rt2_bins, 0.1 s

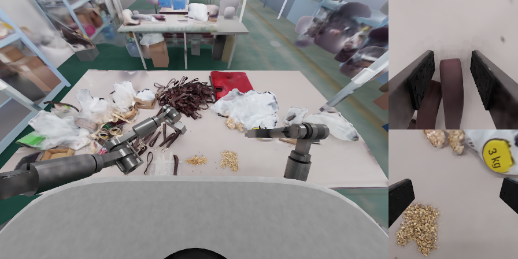R 481 -376 202, 50 1 -86, 1 -100 -1, 94. L 610 117 32, 17 -12 -98, -57 -82 0, 37. Base. Head 0 55. Camera 64 3 846, 58 -1 -82, 1 -100 1

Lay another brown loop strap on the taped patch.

0 128 128 128 128 128 128 1 128 129 126 128 128 128 157 128 128 128 128 128
